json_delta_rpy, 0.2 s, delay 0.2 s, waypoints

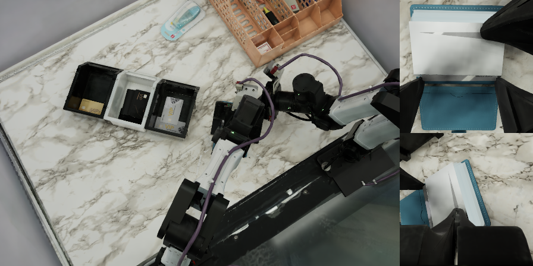R 264 -117 38, 67 64 -38, 43 -75 -50, 0. L 241 -51 30, 43 -38 -82, -67 -74 0, 85. Camera 49 195 1062, 22 -14 -97, -53 -85 0

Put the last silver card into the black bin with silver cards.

{"right": {"position": {"x": 0.3, "y": 0.2, "z": -0.1}, "rotation": {"roll": -0.3, "pitch": 0.3, "yaw": -0.7}}, "left": {"position": {"x": -15.9, "y": 17.6, "z": 3.3}, "rotation": {"roll": 2.5, "pitch": 2.6, "yaw": -0.7}, "grip": 0.90}}
